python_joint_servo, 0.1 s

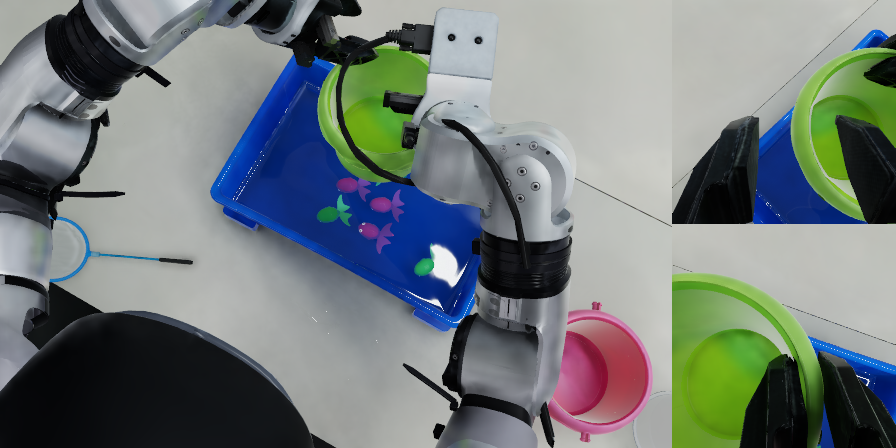R joints -76 -14 9 22 95 81 -72, 382 -20 186, 57 19 -80, 32 -95 0, 15. L joints -86 45 -35 16 -45 73 -33, 396 71 225, 46 -51 -73, -73 -68 2, 43. Camera 111 -44 744, 22 11 -97, 44 -90 0
right.servo_j([-1.323, -0.240, 0.159, 0.381, 1.663, 1.417, -1.250])
right.gripper.move(0.015)
left.servo_j([-1.493, 0.790, -0.614, 0.278, -0.779, 1.273, -0.585])
left.gripper.move(0.043)

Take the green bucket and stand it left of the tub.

right.servo_j([-1.327, -0.200, 0.172, 0.383, 1.685, 1.393, -1.293])
right.gripper.move(0.000)
left.servo_j([-1.524, 0.772, -0.634, 0.313, -0.760, 1.261, -0.595])
